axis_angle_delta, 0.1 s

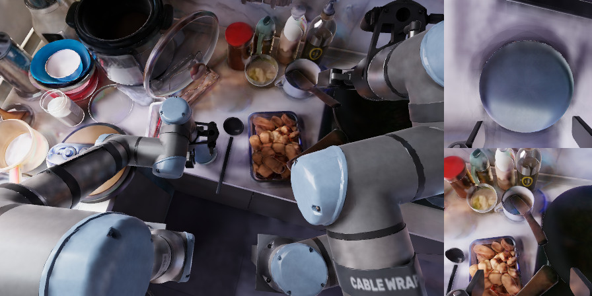R 372 -283 424, 46 0 -89, 0 -100 0, 88. L 334 95 17, 0 0 -100, -100 -9 0, 87. Camera 44 -78 904, 33 8 -94, 10 -99 -5

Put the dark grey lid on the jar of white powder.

left position: 0.1 -0.9 -1.2; rotation: 0.05 -0.81 0.58 0.1; gripper: 8.8
